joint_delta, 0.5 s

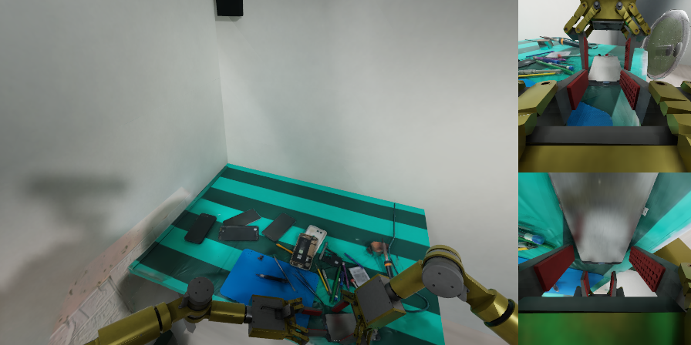R joints -81 68 -129 113 44 -84 -45, 375 -225 13, 0 48 -88, -100 -3 -1, 76. L joints -106 -99 145 -58 -90 34 92, 378 -166 27, 3 -96 -28, -100 -3 1, 45. Torso joints 246. Base. Camera 57 0 776, 81 0 -58, 0 -100 0

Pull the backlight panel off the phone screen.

R501511490494490500506501 L500489499513501498509501 B500500500
